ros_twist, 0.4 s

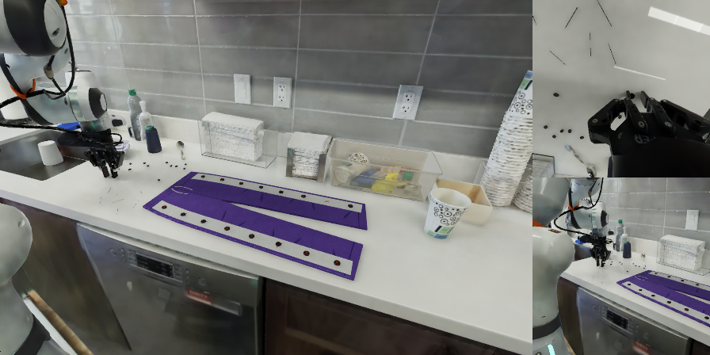R 443 461 14, 0 0 -100, -43 90 0, 29. Camera 28 -467 481, 74 47 -49, 55 -84 1

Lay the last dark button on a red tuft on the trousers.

twist: {linear: {x: -0.004, y: -0.005, z: -0.011}, angular: {x: -0.01, y: -0.01, z: -0.02}}
gripper: {position: 0.000}
